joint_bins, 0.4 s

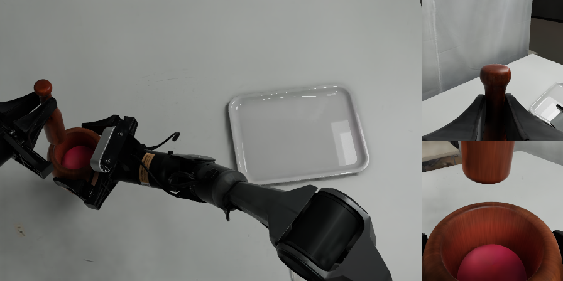R joints 54 120 -68 -38 -36 34, 309 172 150, 32 91 -28, 93 -36 -10, 100. L joints 16 67 -38 83 -48 -66, 327 183 309, 75 -64 -19, -65 -76 -1, 17. Camera -6 -38 973, 37 -2 -93, -5 -100 0

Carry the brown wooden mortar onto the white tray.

132 106 150 181 146 126 150 100 144 105 125 143 123 0
